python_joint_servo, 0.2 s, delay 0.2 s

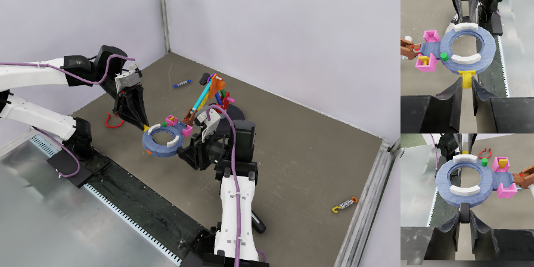R joints 28 43 28 -11 -62 -14, 116 -79 201, -5 98 -21, 98 2 -17, 16. L joints -34 47 41 -30 52 21, 115 75 221, -3 -94 -35, -99 -2 13, 16. Camera -230 -399 776, 54 42 -73, 60 -80 -1
right.servo_j([0.484, 0.751, 0.493, -0.198, -1.082, -0.251])
right.gripper.move(0.016)
left.servo_j([-0.602, 0.817, 0.723, -0.516, 0.900, 0.369])
left.gripper.move(0.016)

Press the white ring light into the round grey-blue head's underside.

right.servo_j([0.485, 0.750, 0.506, -0.181, -1.091, -0.255])
right.gripper.move(0.000)
left.servo_j([-0.594, 0.820, 0.731, -0.526, 0.909, 0.373])
left.gripper.move(0.000)
